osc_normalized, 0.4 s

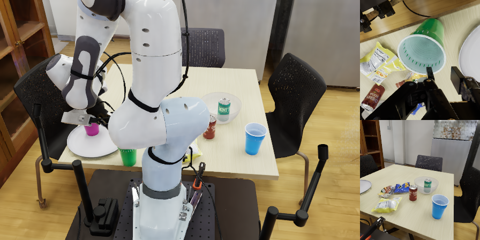R 301 235 175, 21 -39 -90, 39 88 -29, 30. Camera -620 -103 919, 80 7 -60, 9 -100 0

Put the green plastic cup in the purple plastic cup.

[-0.001, 0.000, 0.003, 0.000, 0.000, 0.000, 0.32]
